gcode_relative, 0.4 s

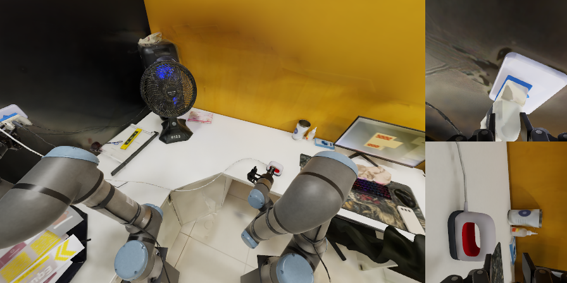R 497 -336 145, 80 -50 -34, 29 -18 94, 37. L 385 910 482, 90 43 -7, -11 40 91, 29. Camera -73 11 965, 69 3 -73, 6 -100 2

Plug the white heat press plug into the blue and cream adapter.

T1 G91 G1 X0.0 Y0.0 Z0.0 A0.0 B0.0 C0.0 S36.5
T2 G91 G1 X1.7 Y1.8 Z0.2 A0.5 B-1.3 C0.8 S0.0
